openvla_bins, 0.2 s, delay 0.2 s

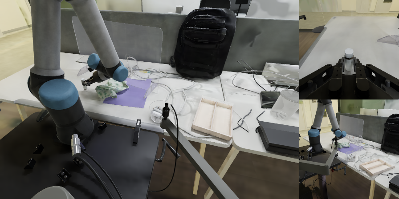R -415 -111 970, -85 25 47, 23 -61 75, 21. Camera 596, 0 -78 -63

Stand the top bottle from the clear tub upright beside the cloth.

128 128 128 128 128 128 0
